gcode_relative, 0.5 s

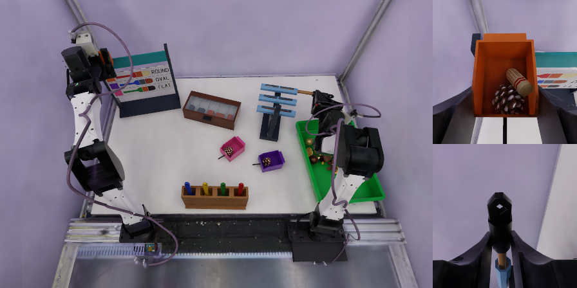R 510 -368 166, 97 -23 -2, -2 0 -100, 22. L 528 465 325, 93 18 -32, 19 -98 0, 66. Camera -157 29 973, 48 2 -88, 0 -100 -3

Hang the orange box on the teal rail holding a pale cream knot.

T1 G91 G1 X0.0 Y0.3 Z0.0 A0.0 B0.0 C0.0 S0.0
T2 G91 G1 X-0.2 Y-0.1 Z-0.6 A0.0 B0.0 C0.0 S25.0
